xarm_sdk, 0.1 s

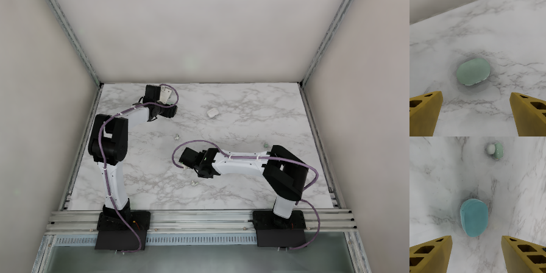R 227 -28 65, 50 -5 -86, 85 -14 50, 55. L 529 176 73, 67 -19 -72, -36 -93 -9, 75. Camera -167 -6 951, 51 -1 -86, -1 -100 1
right.set_servo_cartesian([226.8, -28.5, 65.5, 149.8, -1.7, 81.4])
right.set_gripper_position(499)
left.set_servo_cartesian([528.9, 175.7, 73.1, -173.2, -43.4, -25.9])
left.set_gripper_position(676)

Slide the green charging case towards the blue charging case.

right.set_gripper_position(508)
left.set_servo_cartesian([547.3, 176.4, 59.4, -177.4, -48.8, -20.4])
left.set_gripper_position(683)
